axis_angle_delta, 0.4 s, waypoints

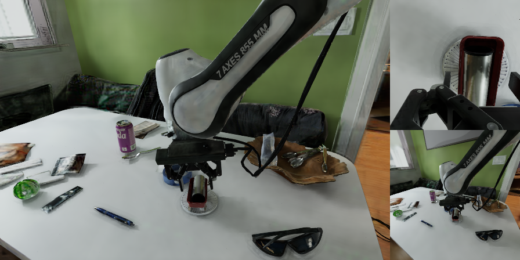R 603 284 57, -6 -9 -99, 68 72 -11, 75. Camera 245 576 441, 70 -57 -42, -64 -77 -3

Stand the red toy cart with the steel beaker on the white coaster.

position: 0.0 0.1 7.9; rotation: -0.87 -0.49 0.04 0.3; gripper: 7.6
